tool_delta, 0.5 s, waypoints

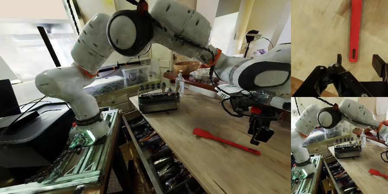R 412 370 280, 0 100 -2, 58 2 81, 52. Camera 451, -5 43 90, 99 11 0

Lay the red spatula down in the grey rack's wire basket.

R499505512498501502499
